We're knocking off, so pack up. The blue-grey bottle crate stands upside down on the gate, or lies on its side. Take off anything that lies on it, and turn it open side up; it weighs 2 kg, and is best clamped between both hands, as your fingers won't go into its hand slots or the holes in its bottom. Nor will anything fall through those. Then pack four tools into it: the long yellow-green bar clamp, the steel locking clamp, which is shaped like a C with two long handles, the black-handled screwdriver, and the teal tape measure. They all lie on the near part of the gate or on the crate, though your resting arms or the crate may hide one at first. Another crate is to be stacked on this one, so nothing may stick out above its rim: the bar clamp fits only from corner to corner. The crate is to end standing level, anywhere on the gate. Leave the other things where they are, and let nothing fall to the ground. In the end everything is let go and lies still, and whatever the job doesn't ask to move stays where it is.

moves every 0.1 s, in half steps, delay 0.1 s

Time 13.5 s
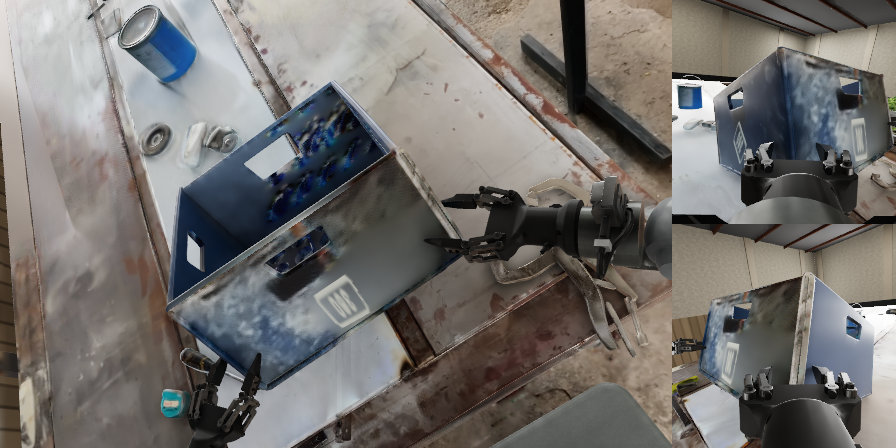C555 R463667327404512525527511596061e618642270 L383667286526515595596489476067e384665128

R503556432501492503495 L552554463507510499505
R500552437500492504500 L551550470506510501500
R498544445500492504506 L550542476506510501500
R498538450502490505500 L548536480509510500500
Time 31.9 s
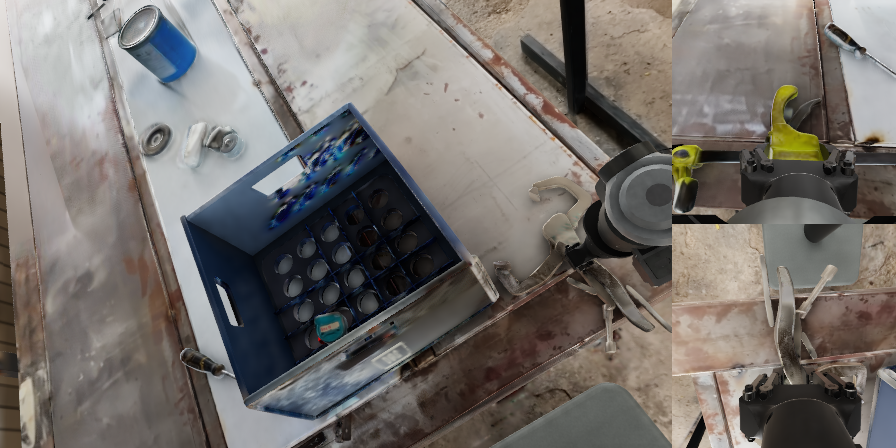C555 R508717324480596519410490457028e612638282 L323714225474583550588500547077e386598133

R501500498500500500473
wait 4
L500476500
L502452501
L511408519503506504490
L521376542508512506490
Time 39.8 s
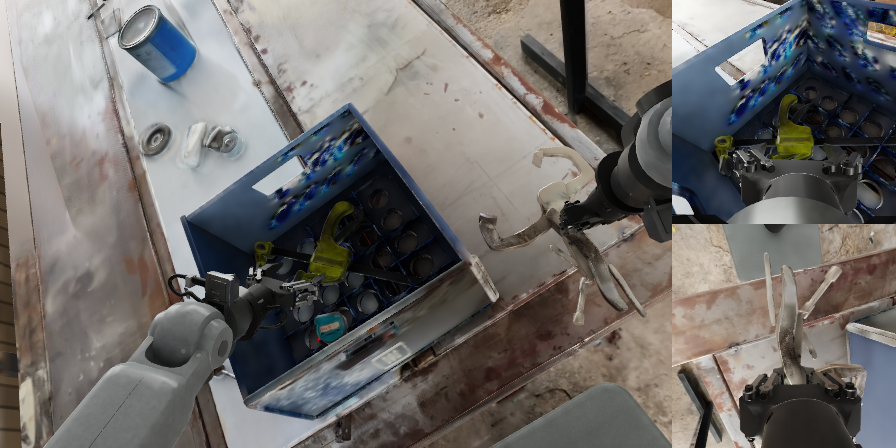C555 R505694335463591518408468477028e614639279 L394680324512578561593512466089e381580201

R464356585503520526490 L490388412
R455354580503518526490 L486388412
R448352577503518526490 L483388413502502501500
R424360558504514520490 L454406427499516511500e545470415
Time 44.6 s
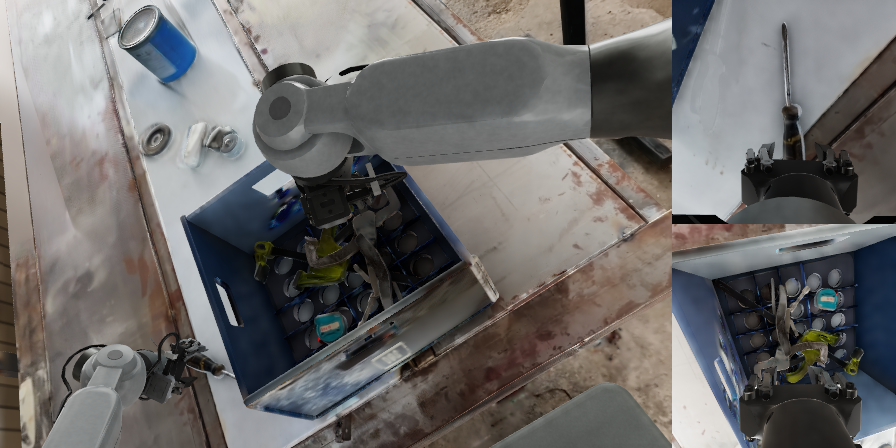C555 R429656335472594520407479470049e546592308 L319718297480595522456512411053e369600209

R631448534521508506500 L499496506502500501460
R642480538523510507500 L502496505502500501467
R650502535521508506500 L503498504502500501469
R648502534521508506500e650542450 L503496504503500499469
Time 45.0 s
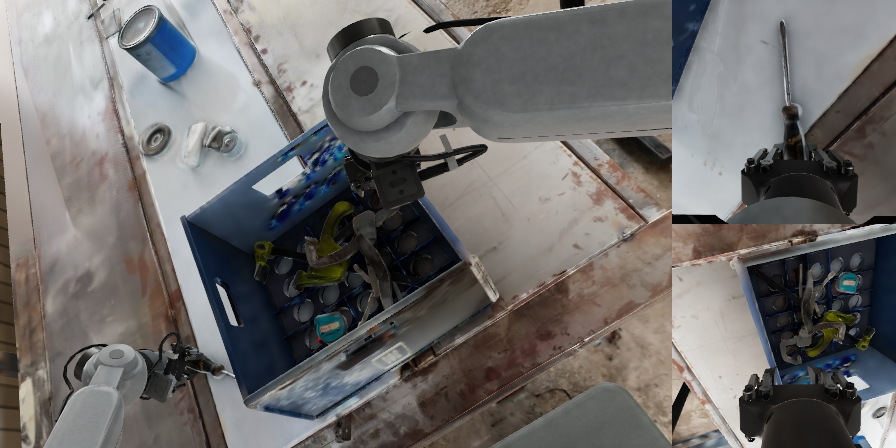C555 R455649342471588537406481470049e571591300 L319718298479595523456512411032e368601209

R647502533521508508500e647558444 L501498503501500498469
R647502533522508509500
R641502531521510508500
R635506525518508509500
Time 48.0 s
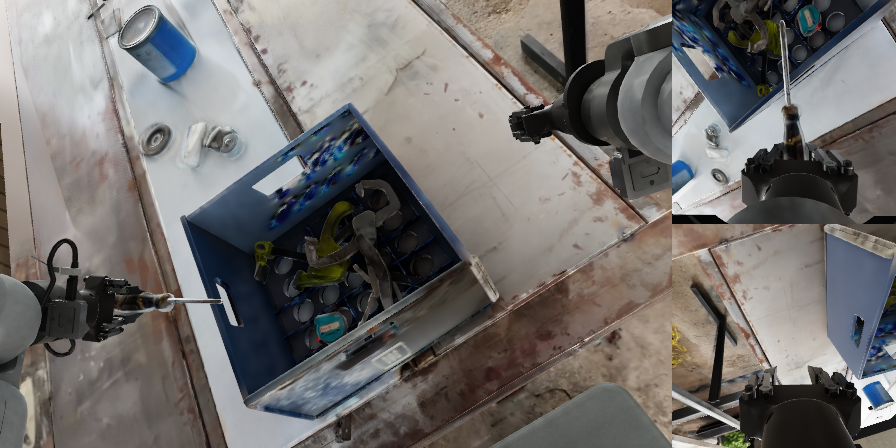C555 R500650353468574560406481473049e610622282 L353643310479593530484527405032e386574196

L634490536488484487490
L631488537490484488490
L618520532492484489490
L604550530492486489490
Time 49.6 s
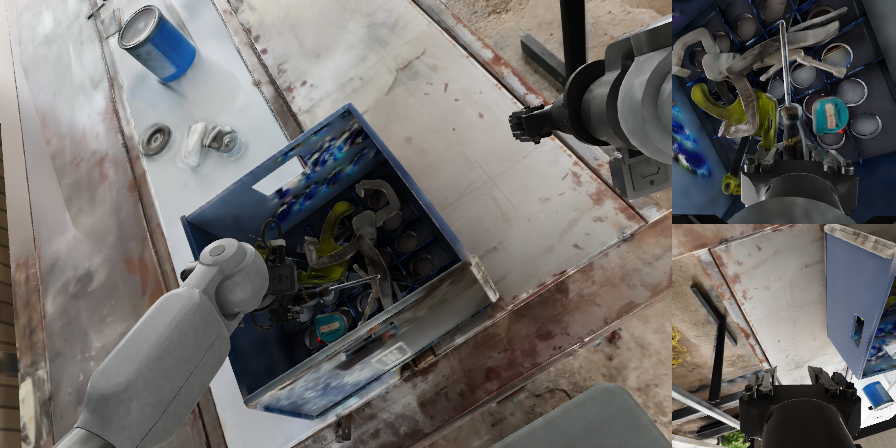C555 R500650353468574560406481473049e610622282 L389704320486598517503517402032e386588227

L501524498501500498516
L498508499500500500516
L496500498500500500514
hold
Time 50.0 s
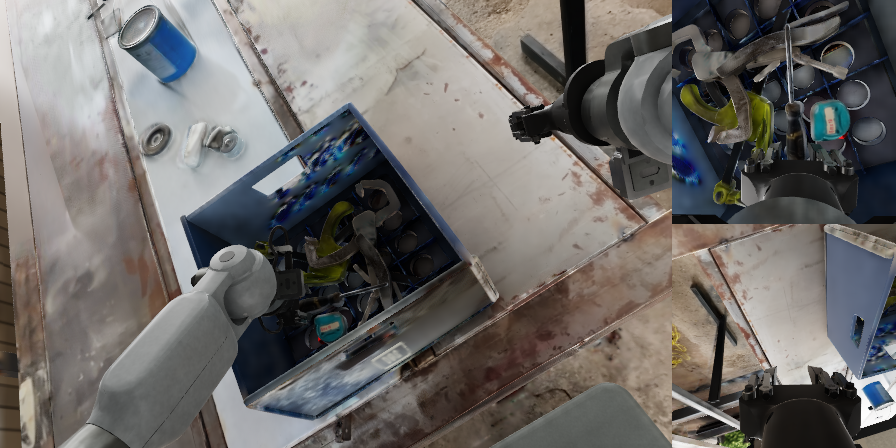C555 R500650353468574560406481473049e610622282 L389706319487598517504518402046e385590228

hold
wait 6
L503478495
L507452490
L510408489
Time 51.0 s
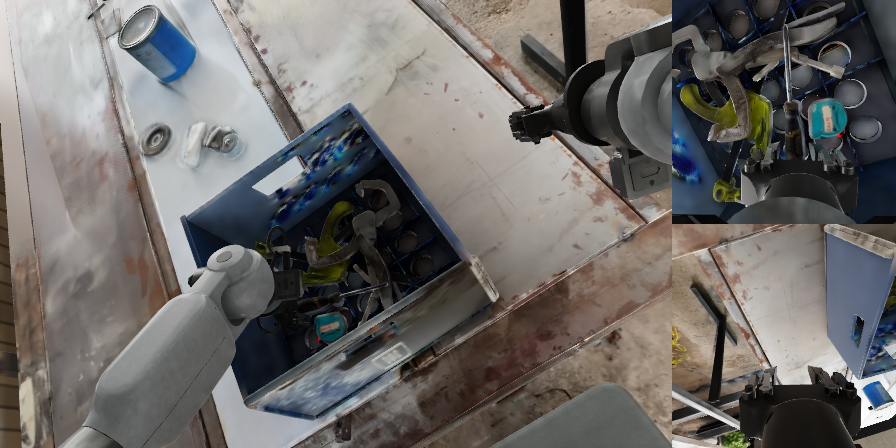C555 R500650353468574560406481473049e610622282 L389702318486598516504517402046e385587225

L513378488
L510356494
L508354493e510460445
L505350494e508466448
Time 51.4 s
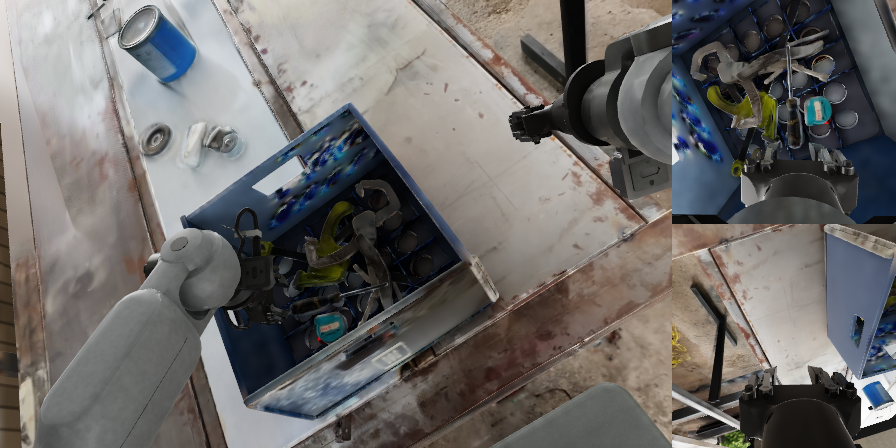C555 R500650353468574560406481473049e610622282 L391676314487598515503516401046e388578216

L505350494
L478366473506502501500
L448386452508504502500
L414436426508504502500
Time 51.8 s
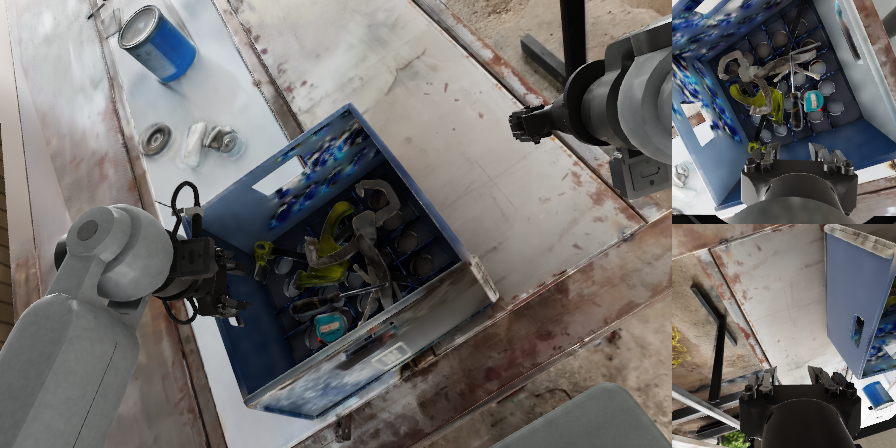C555 R500650353468574560406481473049e610622282 L387650308486597518501519402046e388573202

L400478414507506504500
L394500404507506504500e467524383
L396498405507508504500e475528385
L395494409507508504500
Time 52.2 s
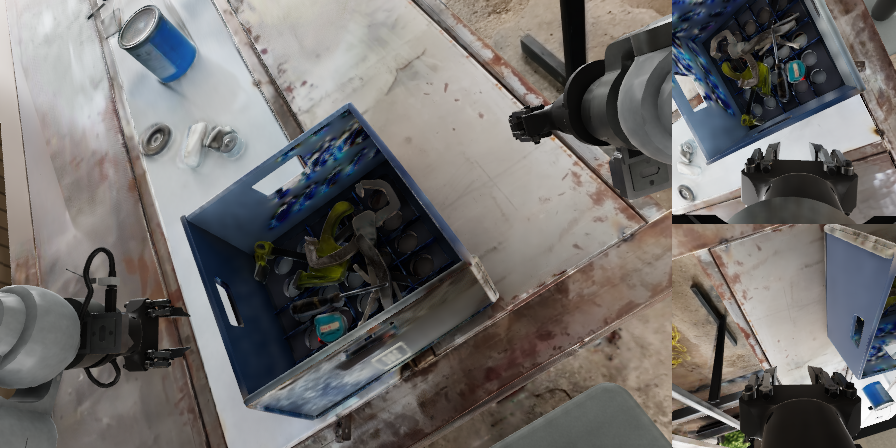C555 R500650353468574560406481473049e610622282 L365646290484596525495524403046e381578180

L402498415506506501500
L426498434506504501500
L446498453
L476498477e509498478
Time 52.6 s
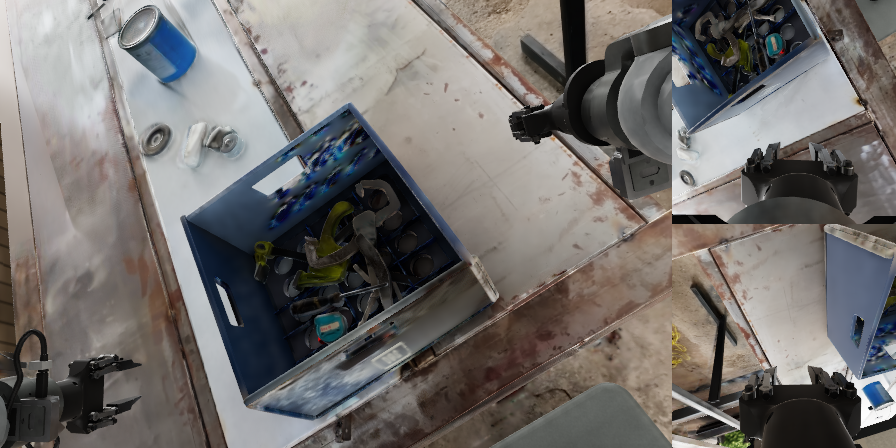C555 R500650353468574560406481473049e610622282 L349646275484595528491527404046e377585164

L492498494e513486493
L499496502
hold
hold
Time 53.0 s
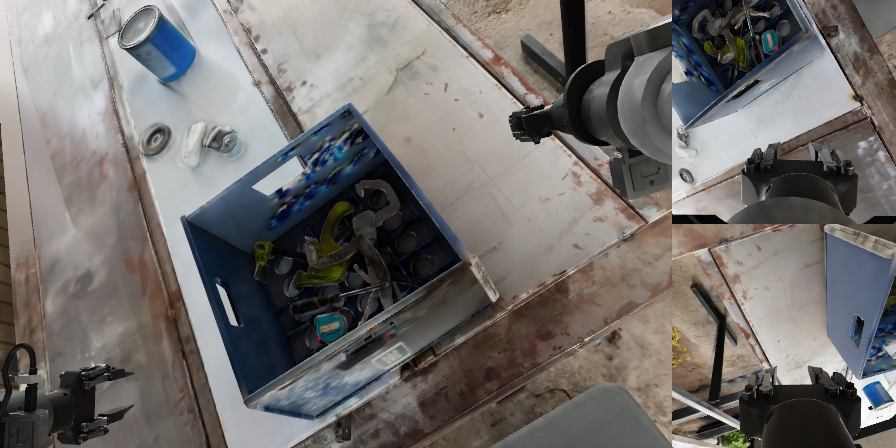C555 R500650353468574560406481473049e610622282 L348646274484595528491527404046e378585162

hold
hold
hold
hold
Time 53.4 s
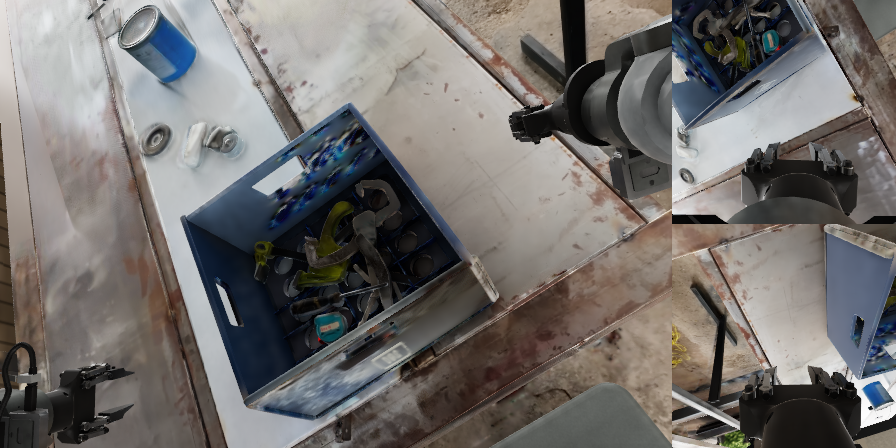C555 R500650353468574560406481473049e610622282 L348646275484595529491528404046e378585162

hold
hold
hold
hold
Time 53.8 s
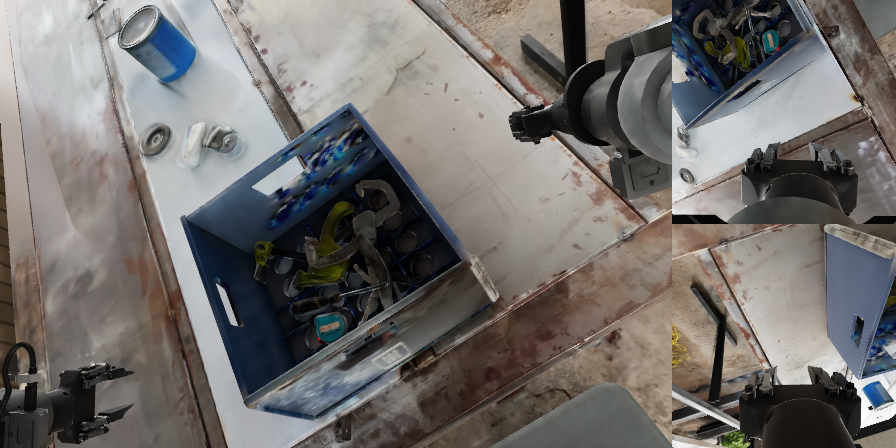C555 R500650353468574560406481473049e610622282 L348646275484595529491528404046e378585162

hold
hold
hold
hold
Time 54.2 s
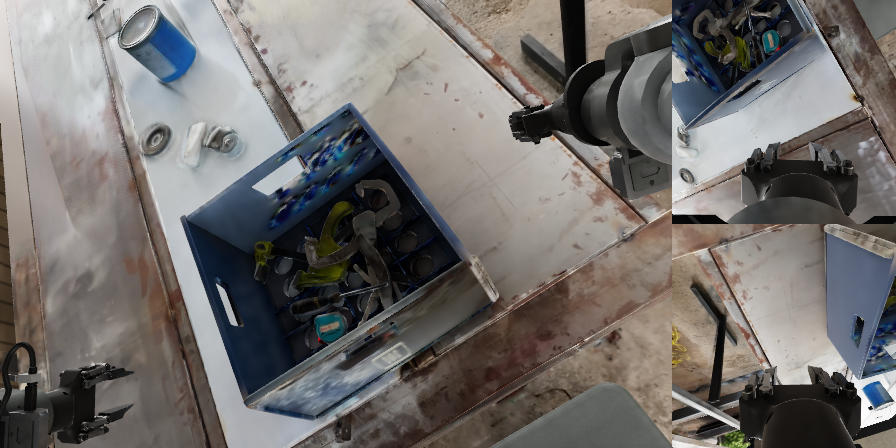C555 R500650353468574560406481473049e610622282 L348646275484595529491528404046e378585162

done
